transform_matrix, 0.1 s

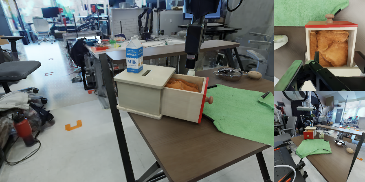R 587 181 159, 1 0 -100, -71 70 -1, 66. Camera 261 454 284, 84 -30 -46, -35 -94 -2
matrix: -0.703 -0.711 0.011 0.587 -0.711 0.703 0.001 0.181 -0.008 -0.007 -1.000 0.159; gripper: 0.066

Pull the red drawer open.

matrix: -0.699 -0.715 0.003 0.598 -0.715 0.699 0.002 0.185 -0.004 -0.001 -1.000 0.150
